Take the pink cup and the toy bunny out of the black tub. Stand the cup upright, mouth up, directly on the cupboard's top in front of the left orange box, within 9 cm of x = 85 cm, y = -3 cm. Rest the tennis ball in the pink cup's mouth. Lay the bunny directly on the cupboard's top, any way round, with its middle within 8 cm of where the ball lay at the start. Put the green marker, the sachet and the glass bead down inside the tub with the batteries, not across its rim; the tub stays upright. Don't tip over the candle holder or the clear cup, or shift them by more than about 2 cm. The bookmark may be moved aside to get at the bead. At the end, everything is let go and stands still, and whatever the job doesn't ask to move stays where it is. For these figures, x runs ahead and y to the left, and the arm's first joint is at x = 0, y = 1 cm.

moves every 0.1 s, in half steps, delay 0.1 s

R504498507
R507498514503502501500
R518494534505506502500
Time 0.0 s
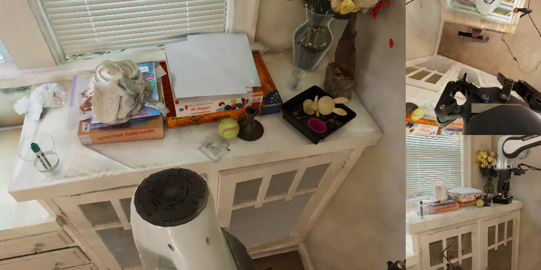C551 R487651283495600497417494444088e536575174

R529488555510510502500
R538484573513514502500
R543482586514514502500
R546480591514516502500
R545480594514516502500
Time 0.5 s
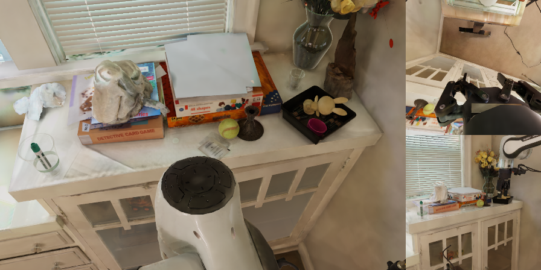C551 R492649292492600504414495450088e535574176

R545480594514516502500
R545480594513514500500
R545480594513514500500
R545478594513516500500
R546478596515516499500
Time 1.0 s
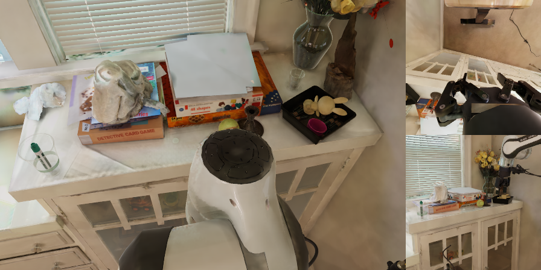C551 R499646307491599513409497458088e533573181

R548478595515516499500
R547478593515516499500
R547480593514518502500
R547480593514518502500
R548480595514518502500
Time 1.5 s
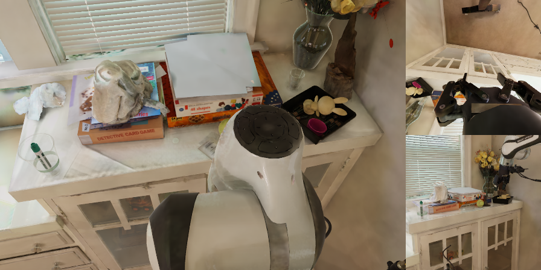C551 R507643322491597523406499466088e531571188

R545478594514518502500
R543478595514518502500
R541478596513518502500
R539480592513518502500
R529484573508514503500
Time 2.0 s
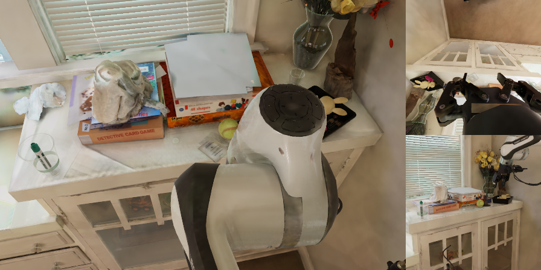C551 R516640337493594532403501475088e529570196

R525486566509514504500
R522484559509512504500
R521484557509512504500
R518486547506510503500
R515486542506510503500
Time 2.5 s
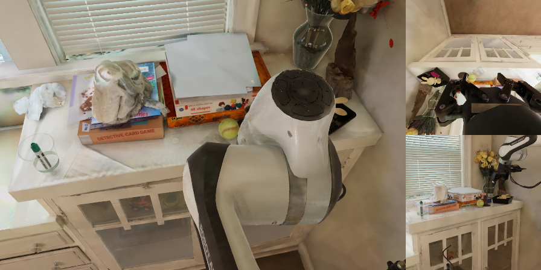C551 R521639346494593537402501481088e528570202

R513488538506508503500
R511488535506508503500
R510490533505506502500
R510490531504506503500
R510490531504506503500
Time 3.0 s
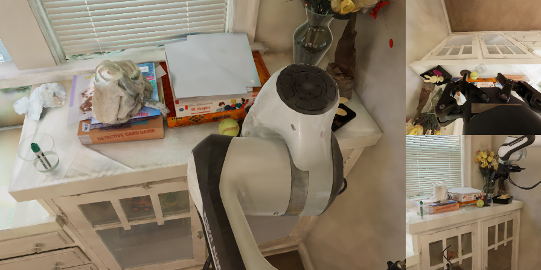C551 R523638350495592540401501484088e527571205

R510490531505506504500
R509490525504506503500
R507492521504506503500
R504492516
R503492514
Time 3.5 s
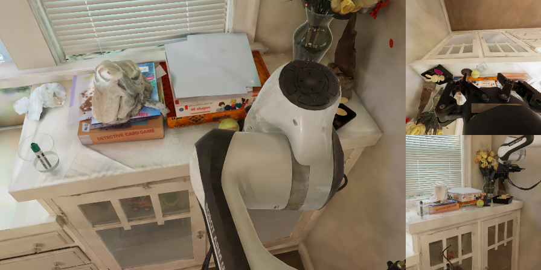C551 R524638353495591541401501486088e527571206

R503492514
R503492514
R502494512
R502498508
R500500504
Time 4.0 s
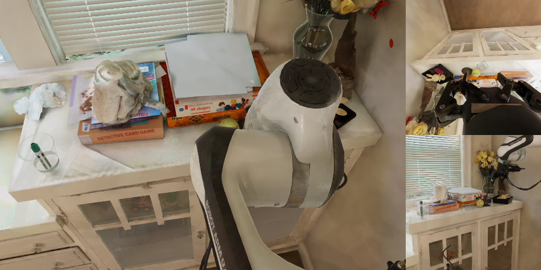C551 R524637354495591542401500487088e527571207

hold
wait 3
R506502503
R513504507
R532514522500502500500
R547520534500504500500
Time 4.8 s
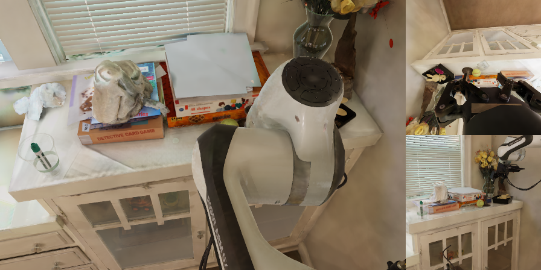C551 R525637355495591542401499489088e526571208

R560528545500504500500
R566532553500504500500
R569534559500504500495
R570534560500502500495
R570532560500502500495
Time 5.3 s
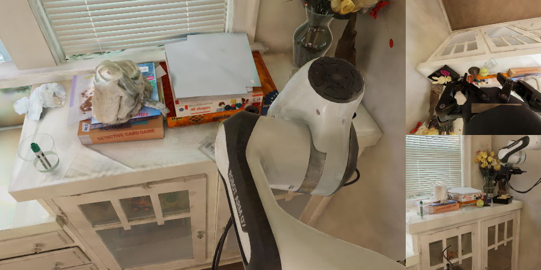C551 R536642362495590542400497495085e526572216

R571532562499502498500
R571530562499504498500
R569530563499504498500
R569530563500502500500
R571532562500502500500
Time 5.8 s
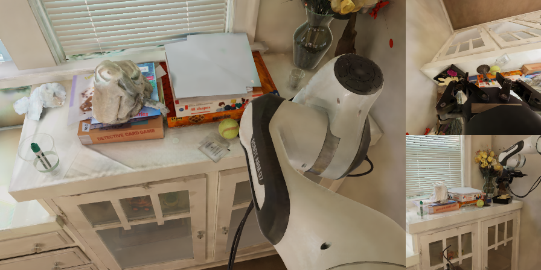C551 R550648372496590543400496501082e525576229

R573532561499502498495
R572532559499502498495
R570530560497502499494
R569530559498502501500
R569530559496502502500
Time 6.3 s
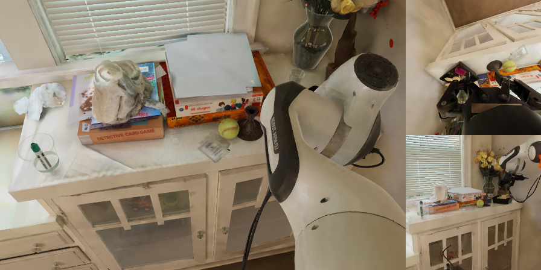C551 R563654383498590544400495507075e526583241

R568532557496502502500
R568532557495502503500
R563530555495502503500
R545520542
R538518539
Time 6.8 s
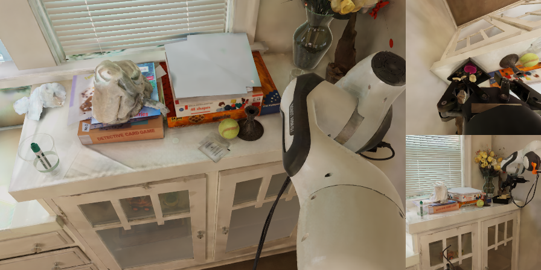C551 R577660392500590544401494513074e530593253

R531514533496498502500
R530512532
R524508524
R520508521496498502495
R516506517497498504495
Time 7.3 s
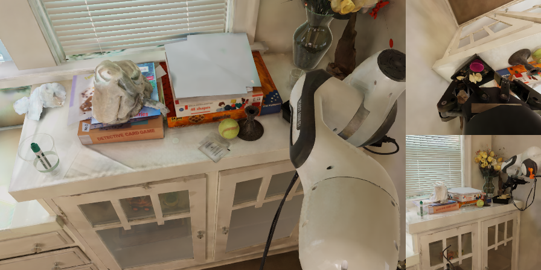C551 R584664398501590544401494514074e534600260

R514504513
R513504511
R512504510
R512504510496498505500
R511504508
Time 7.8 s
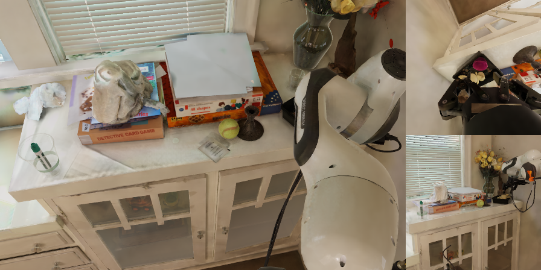C551 R587665401501590544401494515069e536605263

R507502505
hold
hold
R496496497
R495496496
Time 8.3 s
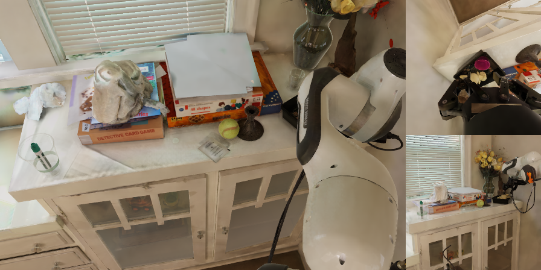C551 R589666402501590544401494515069e538608264

R498496496
hold
hold
hold
hold
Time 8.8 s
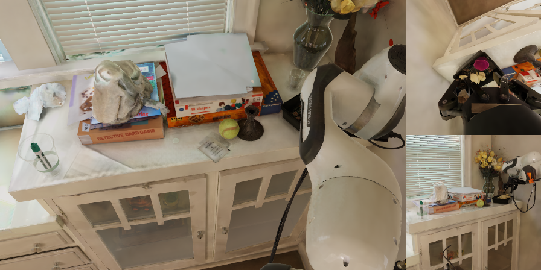C551 R588665402499590543401492514069e539608265

hold
hold
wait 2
R496504500498504496500
R494510501497508495500
R489524506492516489500
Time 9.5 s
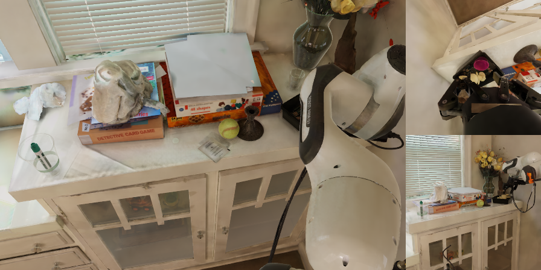C551 R588666402499590543401492515069e538609265

R489538510488522481500
R495550516491516482500
R500556522495510487500
R513554525499506489500
R526548525502504490500
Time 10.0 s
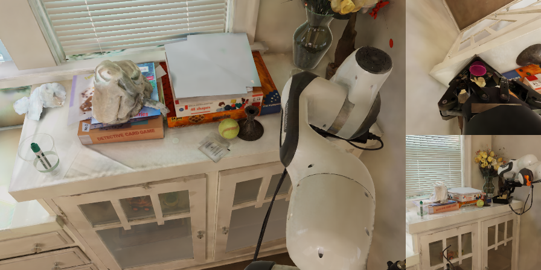C551 R583673403505593537403496523069e535612268

R527538526502502490500
R525532525504502491500
R500500500500500500500
hold
R498500496
